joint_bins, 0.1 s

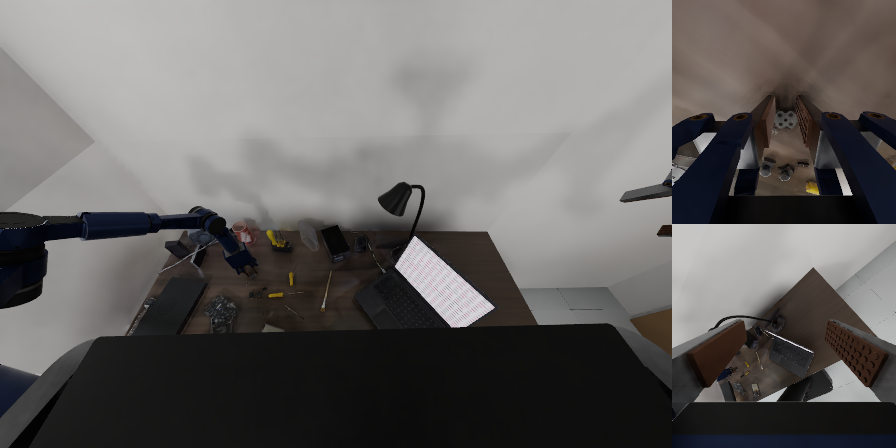R joints 95 -64 -152 -72 -145 -100, 254 -513 564, 54 12 -83, -54 -71 -45, 75. L joints 37 55 -59 89 -46 120, 442 397 17, -1 0 -100, 47 -88 -1, 22. Torso joints 238. Base. Camera 21 2 861, 62 2 -78, -2 -100 -4

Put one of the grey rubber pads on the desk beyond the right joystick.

128 128 128 128 128 128 255 128 128 128 128 128 129 117 128 128 128 128
